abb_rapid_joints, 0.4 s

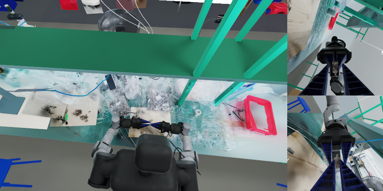R joints -26 -20 4 -51 -111 89 91, 344 -40 144, 0 100 0, 42 0 91, 11. L joints -24 21 -17 -60 119 71 86, 358 -17 139, 16 -98 -7, 43 0 90, 30. Camera 7 21 1367, 45 2 -89, 9 -100 2
T_ROB_R: MoveAbsJ [-26.2,-19.9,3.6,-50.8,-111.3,89.3,91.2], vmax, fine, tool0;
T_ROB_R: g_MoveTo 11.0;
T_ROB_L: MoveAbsJ [-24.3,20.8,-16.9,-60.2,118.7,70.7,85.7], vmax, fine, tool0;
T_ROB_L: g_MoveTo 30.1;

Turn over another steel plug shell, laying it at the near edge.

T_ROB_R: MoveAbsJ [-26.3,-20.8,5.9,-50.7,-113.5,88.3,90.6], vmax, fine, tool0;
T_ROB_R: g_MoveTo 0.0;
T_ROB_L: MoveAbsJ [-24.5,20.4,-17.1,-60.2,118.5,70.5,85.7], vmax, fine, tool0;
T_ROB_L: g_MoveTo 29.9;
